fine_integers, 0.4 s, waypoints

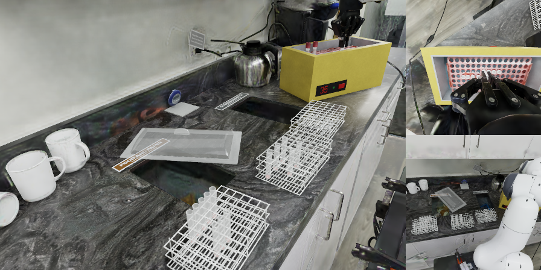R 534 -400 173, 0 -1 -100, 37 93 0, 12. Camera 105 671 414, 66 -57 -49, -68 -73 -7
53360,-40043,17294,5833,30814,-68,1158

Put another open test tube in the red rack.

53532,-40270,15757,5876,30837,-25,0
